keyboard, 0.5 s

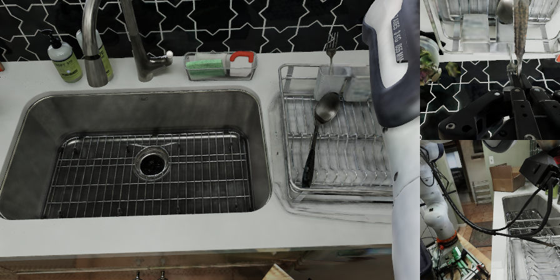R 349 482 504, -4 82 58, -100 -5 -1, 5. Camera 778, -1 85 53, 100 2 0

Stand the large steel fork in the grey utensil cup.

> d21 f4 w53 i9 j1 x5
